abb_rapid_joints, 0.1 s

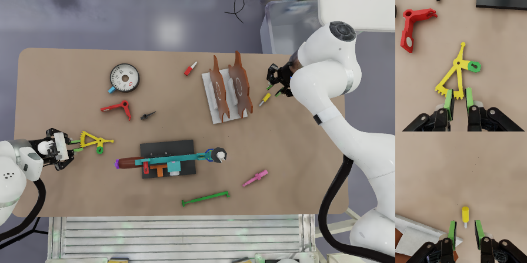R joints -24 56 49 -64 -26 97 59, 704 -321 59, -20 17 -96, -65 -76 0, 27. L joints -47 1 52 -139 -52 136 120, 505 355 55, 16 -53 -83, -96 -29 0, 17. Camera 476 10 1020, 8 -6 -99, 0 -100 6
T_ROB_R: MoveAbsJ [-24.2,55.6,48.6,-64.3,-26.4,96.9,59.2], vmax, fine, tool0;
T_ROB_R: g_MoveTo 27.1;
T_ROB_L: MoveAbsJ [-47.0,1.2,52.3,-139.0,-52.0,135.6,119.5], vmax, fine, tool0;
T_ROB_L: g_MoveTo 16.6;

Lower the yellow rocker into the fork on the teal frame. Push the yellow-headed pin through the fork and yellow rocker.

T_ROB_R: MoveAbsJ [-24.6,55.6,48.5,-65.5,-26.5,98.0,59.4], vmax, fine, tool0;
T_ROB_R: g_MoveTo 27.5;
T_ROB_L: MoveAbsJ [-47.1,2.8,52.1,-138.8,-54.5,135.5,121.0], vmax, fine, tool0;
T_ROB_L: g_MoveTo 16.7;
